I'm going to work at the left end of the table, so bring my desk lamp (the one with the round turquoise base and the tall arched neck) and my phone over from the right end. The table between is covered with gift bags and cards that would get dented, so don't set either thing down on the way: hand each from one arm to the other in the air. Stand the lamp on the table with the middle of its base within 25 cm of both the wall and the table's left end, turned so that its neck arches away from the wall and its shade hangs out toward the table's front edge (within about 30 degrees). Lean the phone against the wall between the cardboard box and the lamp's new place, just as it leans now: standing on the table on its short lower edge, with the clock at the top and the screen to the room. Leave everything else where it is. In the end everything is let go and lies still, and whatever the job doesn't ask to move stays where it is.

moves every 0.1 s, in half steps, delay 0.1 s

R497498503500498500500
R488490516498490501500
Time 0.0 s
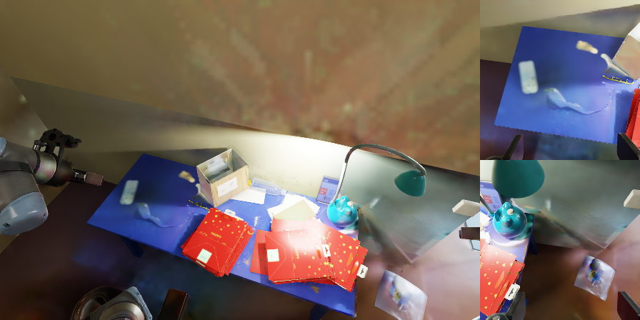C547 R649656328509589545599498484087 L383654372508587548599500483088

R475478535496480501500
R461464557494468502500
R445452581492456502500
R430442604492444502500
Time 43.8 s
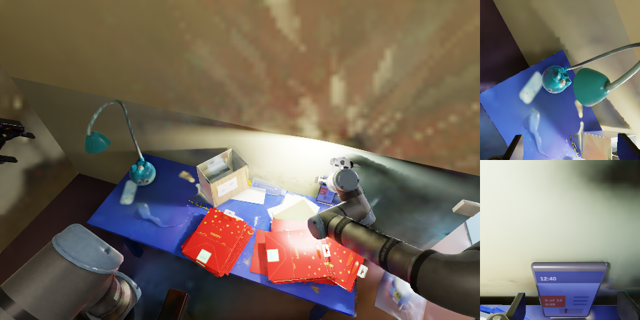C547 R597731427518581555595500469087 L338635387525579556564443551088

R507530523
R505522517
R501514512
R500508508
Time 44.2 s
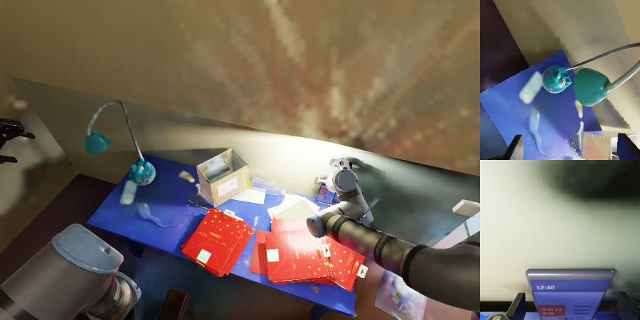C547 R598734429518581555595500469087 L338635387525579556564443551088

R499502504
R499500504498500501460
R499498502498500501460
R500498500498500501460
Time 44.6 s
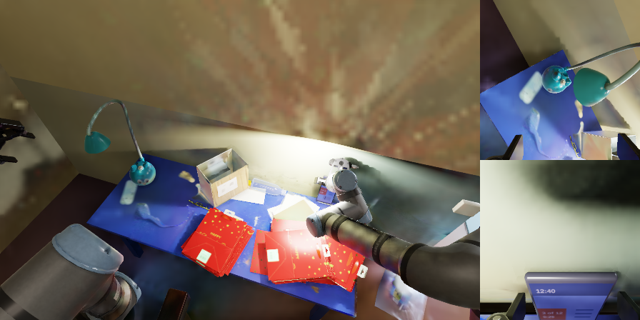C547 R598735430518582555595500469087 L338635387525579556564443551088

hold
R499498498500500500460
R501500498500500500460
R501500498500500500460
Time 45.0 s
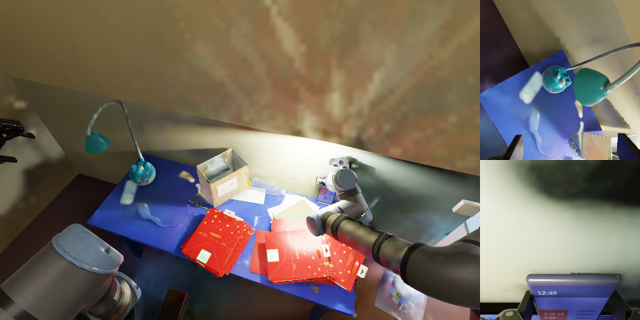C547 R598735430517582555595500469074 L338635387525579556564443551088

R499500498500500500460
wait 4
R498484492
R496470485
R490442472
R485418463
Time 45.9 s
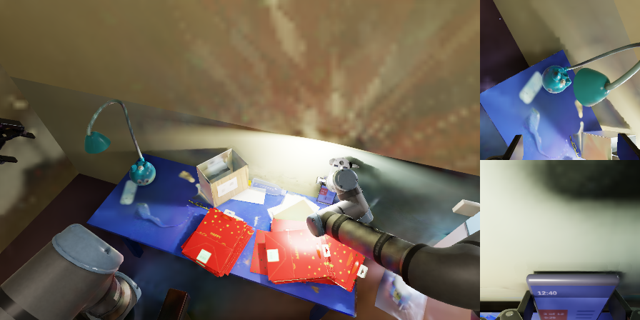C547 R598733429517582554595500469074 L338635387525579556564443551088

R482402453
R481392449
R483400451
R485410456
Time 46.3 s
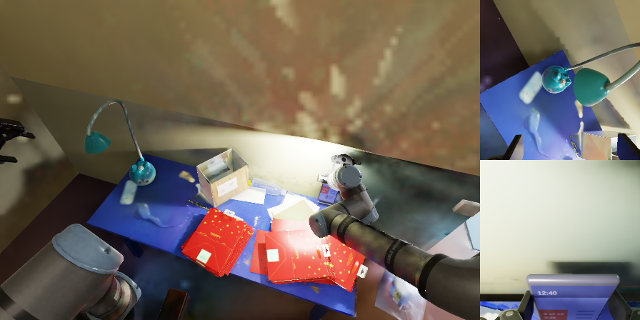C547 R596721423517582555595500469074 L338635387525579556564443551088

R489436470
R492458481
R495476491
R497488497
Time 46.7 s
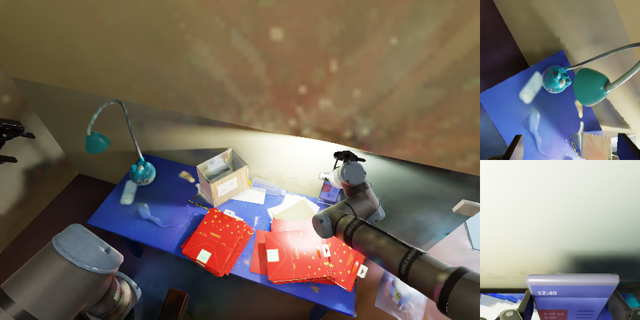C547 R595714419517582555595500469074 L338635387525579556564443551088

R498494499
hold
hold
R501504502
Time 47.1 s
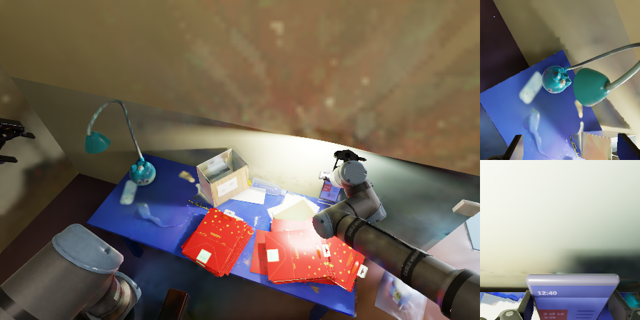C547 R594713419517582555595500469074 L338635387525579556564443551088

R501504502
R501504502
R501504502
R502504501
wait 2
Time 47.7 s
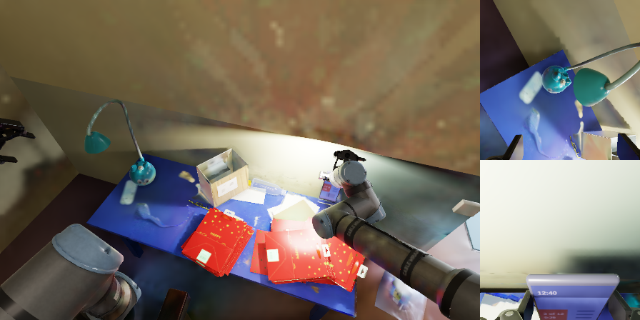C547 R594713419517582555595500470074 L338635387525579556564443551088

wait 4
R496498499
R489494499501504504490
R477488500504508507490
R461482501506514513490
R444474502508520519490
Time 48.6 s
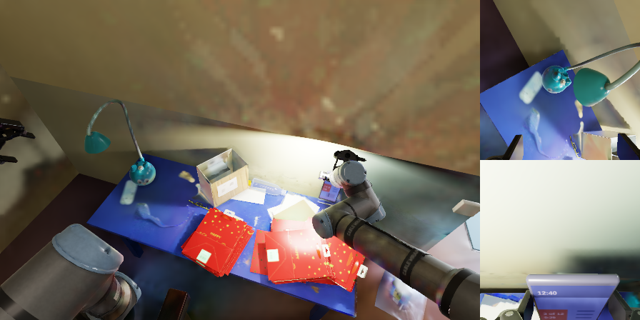C547 R593713419517582555595502467074 L338635387525579556564443551088

R427464500509524524490
R412458499511530530490
R399452496512534534490
R388446493513538538490
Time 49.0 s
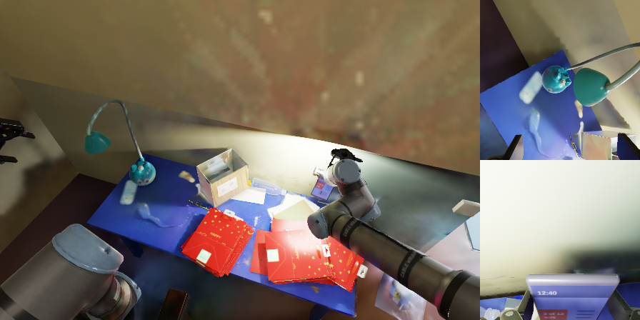C547 R586710419515582556591511459074 L338635387525579556564443551088

R378440490512542542490
R369436486513546546490
R363432482513548550490
R358430477511550553490
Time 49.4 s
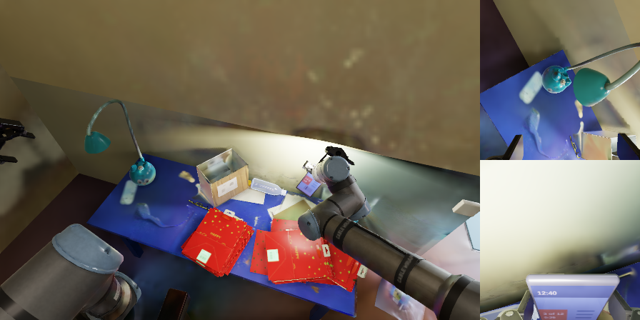C547 R570703418511581558577530444074 L338635387525579556564443551088

R354428472510550555490
R353426468511550557490
R354426464509550558490
R357426459506550557490
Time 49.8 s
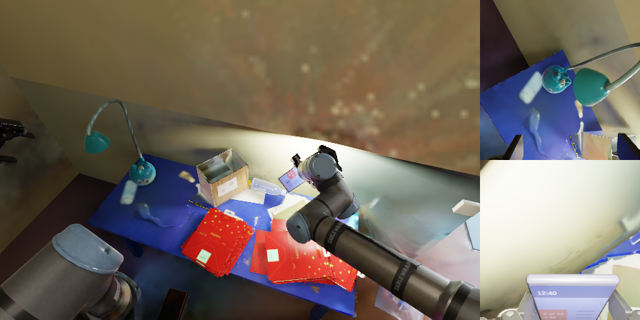C547 R555695415505580560558546433074 L338635387525579556564443551088

R362426455506550557490
R367428451504548555490
R373430452503546553490
R382434451502542549490
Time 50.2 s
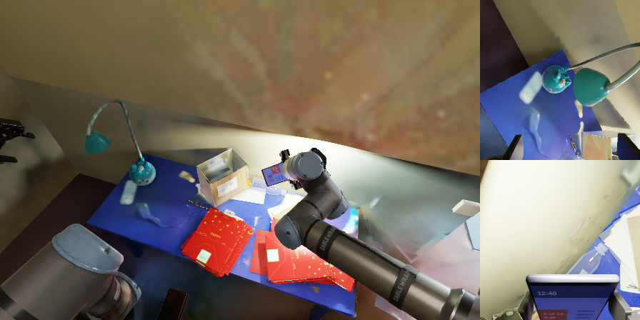C547 R537686410498579561527560424074 L338635387525579556564443551088

R392440452501540546490
R403444453500536542490
R415450458499530538490
R429456463499526532490
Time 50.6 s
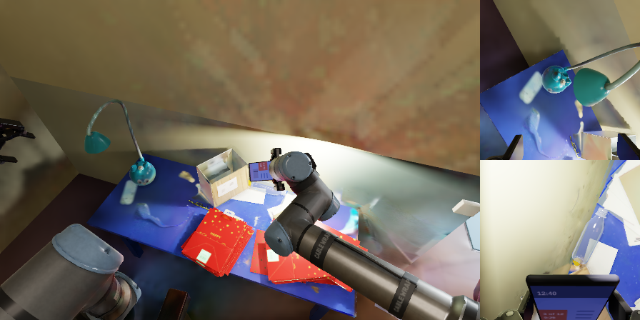C547 R525680405494578562505562422074 L338635387525579556564443551088

R443464469499520525490
R458474477499514519490
R472482483500510513490
R485488490500506508490
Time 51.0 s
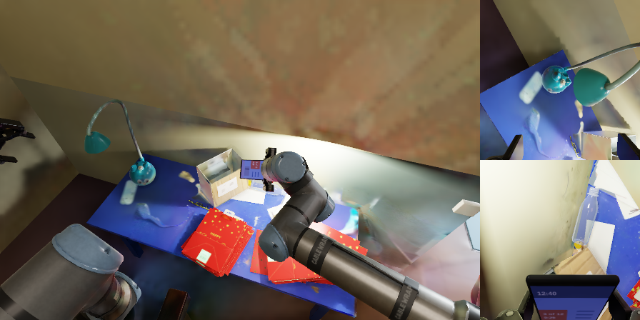C547 R518676401491578562491562422074 L338635387525579556564443551088

R490492495
R495494497
R497494497
R498494499
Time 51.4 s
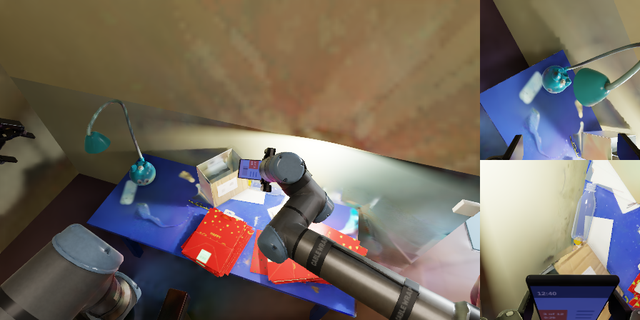C547 R517675401491578562488561422074 L338635387525579556564443551088

R498496499
hold
hold
hold
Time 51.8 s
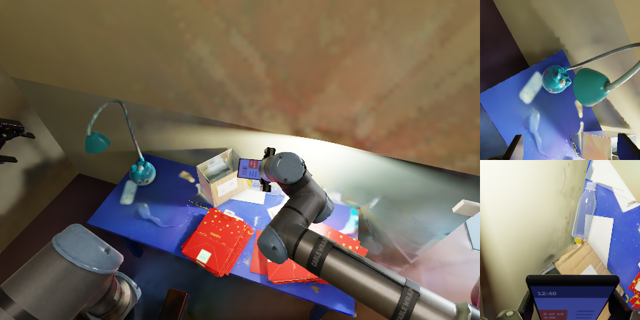C547 R516675400490577563488561422074 L338635387525579556564443551088

hold
L501502502
L506506507498500499500
L515510516496498499500
L529518527491498498500
L540526538489498497500
L556534550486496496500
L570542561484496494500
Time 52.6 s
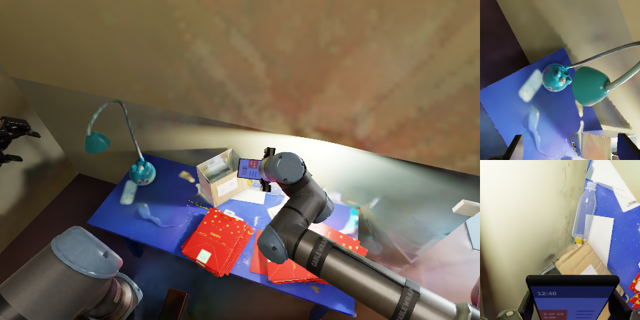C547 R516675400490577563488562422074 L341637390525580554563444554088

L585548571482494495500
L602552578480492495500
L619558586479490498500
L637560591479488498500
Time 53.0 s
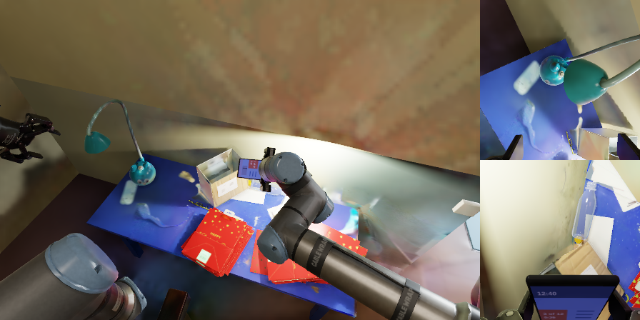C547 R516675400490577563488562422074 L352643399526584548560447560088

L655562594481488499500
L674564595483486499500
L690564592485484500500
L709566589487480500500
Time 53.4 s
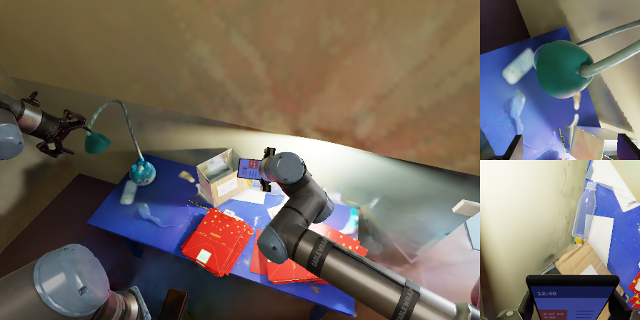C547 R516675400490577563488562422074 L368649409524587543557452566088

L726564580492478500500
L742562571494478500500
L689548549498482499500
L701546539499482496500
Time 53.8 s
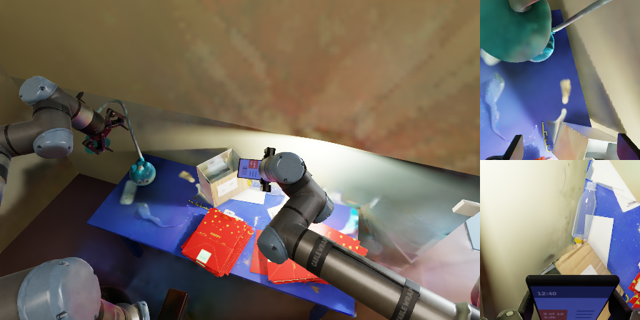C547 R516675400490577563488561422074 L394657420520589541551455573088

L712544527503482495500
L739546518504480493500
L762546505505478490500
L706536498506482492500
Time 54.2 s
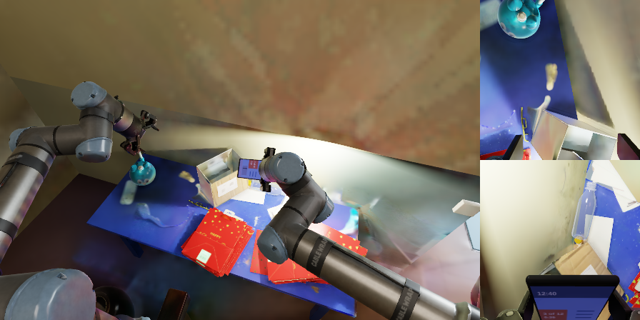C547 R516675400490577563488561422074 L419662424518588543545454576088

L711534486507482490500
L715534472509482487500
L730534460509480483500
L740534444509480481500
